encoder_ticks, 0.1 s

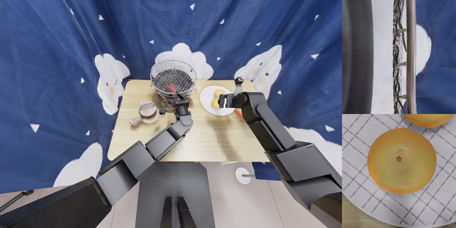R joints -9 30 19 -99 -29 -23 66, 549 -289 153, 53 -1 -85, -2 -100 -1, 95. L joints 13 0 -51 77 100 -3 58, 571 -16 198, 99 15 1, -1 -1 100, 7. Torso joints 22. Base. Camera 219 23 638, 48 -1 -88, -2 -100 0
1941,2388,2267,918,1722,1790,2802,95,2201,2052,1471,2929,3182,2009,2710,7,22,0,0,2048

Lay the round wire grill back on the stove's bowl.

1941,2388,2267,918,1722,1790,2802,96,2201,2056,1467,2919,3181,1996,2713,2,22,0,0,2048
